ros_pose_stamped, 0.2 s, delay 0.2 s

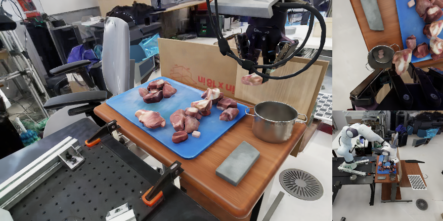R 612 -156 151, -1 0 -100, 21 98 0, 31. Camera 169 -349 358, 52 66 -54, 73 -67 -11
pose: {position: {x: 0.6122, y: -0.1561, z: 0.1510}, orientation: {x: -0.106, y: -0.994, z: -0.002, w: 0.004}}
gripper: {position: 0.0307}

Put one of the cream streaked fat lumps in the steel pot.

pose: {position: {x: 0.6215, y: -0.1924, z: 0.1285}, orientation: {x: -0.019, y: -1.000, z: -0.002, w: 0.001}}
gripper: {position: 0.0000}
